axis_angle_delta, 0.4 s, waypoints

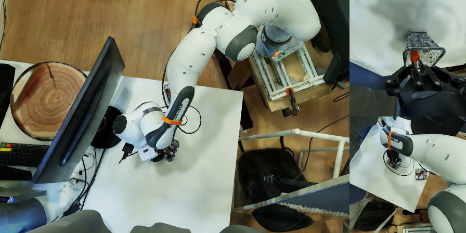R 593 317 106, -39 36 -85, -69 -72 1, 21. Camera 602 420 1529, -6 -17 -98, -94 33 0

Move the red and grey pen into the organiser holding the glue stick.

position: 1.5 -1.6 8.5; rotation: 0.26 0.91 -0.32 0.3; gripper: 2.1
